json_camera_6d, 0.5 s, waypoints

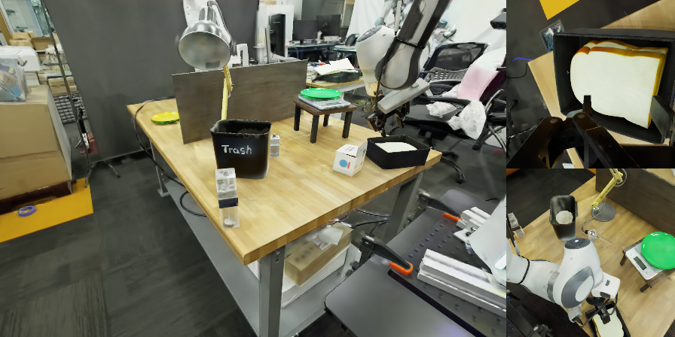R 483 -134 871, 48 70 53, -86 50 13, 60. Camera 445, -2 -87 -49
{"arm": {"position": [0.483, -0.134, 0.871], "rotation": [0.171, 0.519, -0.838, -0.858, 0.496, 0.131], "gripper": 0.060}}

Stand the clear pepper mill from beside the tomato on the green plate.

{"arm": {"position": [0.477, -0.130, 0.855], "rotation": [0.173, 0.481, -0.859, -0.862, 0.497, 0.105], "gripper": 0.060}}
